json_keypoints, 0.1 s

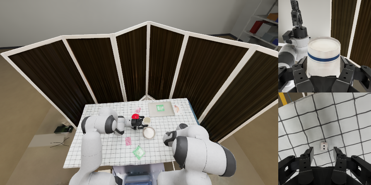R 324 -345 57, -1 0 -100, 24 97 0, 42. L 482 -83 165, -9 -96 25, 100 -9 0, 64. Camera -40 -45 1158, 68 3 -73, 2 -100 -3
{"right": {"points": [324.9, -344.3, 177.1, 316.7, -374.5, 57.2, 331.2, -314.5, 57.0]}, "left": {"points": [492.8, 32.1, 134.2, 523.7, -87.4, 164.6, 440.2, -79.6, 164.6]}}

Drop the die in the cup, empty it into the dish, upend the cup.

{"right": {"points": [324.9, -343.8, 165.5, 317.2, -373.8, 45.5, 331.7, -313.9, 45.4]}, "left": {"points": [492.9, 32.0, 134.3, 523.9, -87.5, 164.7, 440.2, -79.6, 164.7]}}
